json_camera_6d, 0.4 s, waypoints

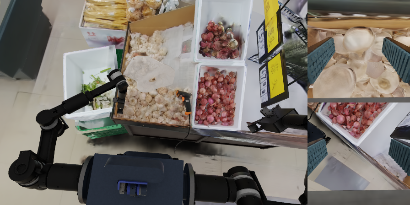R 460 70 871, 2 3 100, 81 -58 0, 84. L -221 23 1316, -19 30 94, 8 -95 32, 70. Camera 1295, 1 -32 -95
{"right": {"position": [0.460, 0.070, 0.871], "rotation": [-0.582, -0.812, 0.041, 0.813, -0.582, 0.001], "gripper": 0.084}, "left": {"position": [-0.221, 0.023, 1.316], "rotation": [-0.979, -0.133, -0.154, 0.078, -0.946, 0.316], "gripper": 0.070}}

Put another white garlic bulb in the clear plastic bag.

{"right": {"position": [0.460, 0.070, 0.871], "rotation": [-0.582, -0.812, 0.041, 0.813, -0.582, 0.001], "gripper": 0.084}, "left": {"position": [-0.223, 0.024, 1.325], "rotation": [-0.979, -0.133, -0.152, 0.080, -0.946, 0.314], "gripper": 0.071}}
